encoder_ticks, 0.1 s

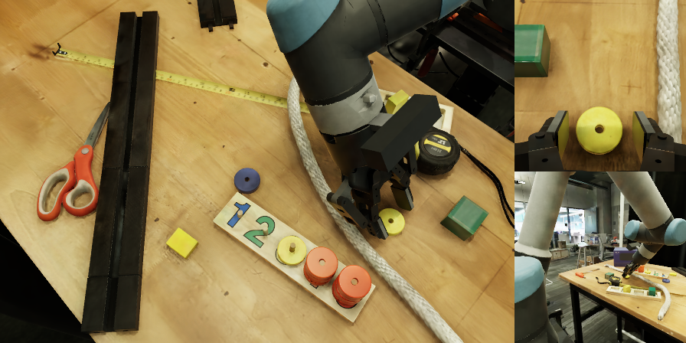R joints -199 -69 116 -120 -56 -118, 523 108 28, -4 61 -79, 100 6 0, 46. Camera 780 149 538, -30 -35 -89, -75 67 -1
-218,1258,3364,685,1415,705,46

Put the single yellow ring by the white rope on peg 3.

-216,1261,3365,684,1417,707,46
